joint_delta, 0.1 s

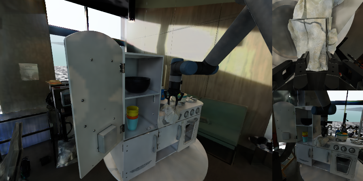R joints -208 -58 106 -138 -90 33, 578 -158 515, -1 1 -100, -88 -48 0, 37. Camera 150 491 776, 77 -59 -24, -60 -80 3

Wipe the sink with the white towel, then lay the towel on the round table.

R500506502493500500499
